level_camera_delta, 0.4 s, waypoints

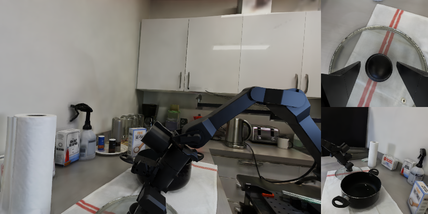R -39 278 404, -55 84 0, 1 1 100, 69. Camera 337, 0 2 100, 100 -7 0

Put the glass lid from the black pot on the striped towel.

R503490500499499498517
